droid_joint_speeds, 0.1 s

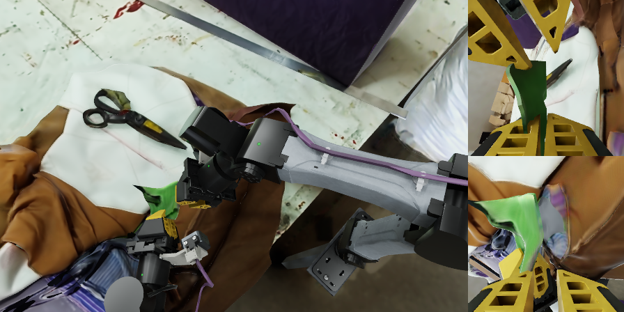R joints 20 87 70 -44 -30 71, 313 -28 181, 23 62 -75, -61 -51 -61, 14. L joints -22 79 26 39 25 74, 329 26 161, 66 -71 -22, -42 -10 -90, 1. Camera 152 3 759, 26 -26 -93, -71 -71 0

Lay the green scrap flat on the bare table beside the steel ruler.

[-0.03, -0.08, 0.02, -0.09, 0.01, 0.02, 0.57, 0.00, 0.00, 0.00, 0.00, 0.00, 0.00, 1.00]
